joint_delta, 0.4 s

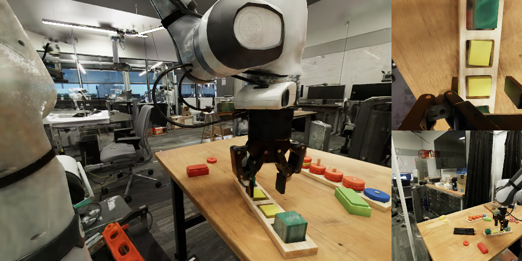R joints -10 -13 -16 -158 -7 146 103, 354 -166 46, 2 1 -100, 83 -56 1, 57. Camera 63 -300 237, 63 75 -21, 76 -65 -3

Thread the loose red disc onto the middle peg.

R549477571520519446597501
